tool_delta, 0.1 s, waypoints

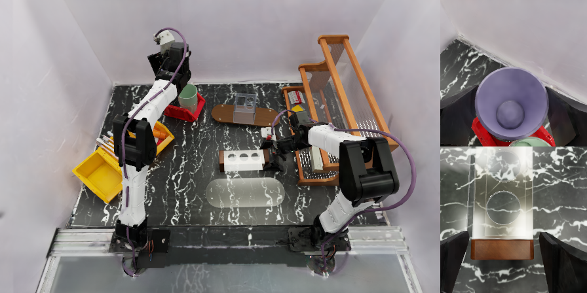R 150 790 416, -83 56 -1, -2 -2 100, 87. L -227 618 750, -51 24 83, 85 -3 53, 77. Camera 849, -2 86 51, 100 2 0

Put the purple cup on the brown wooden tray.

R495498500502498502501 L525510498496504498459
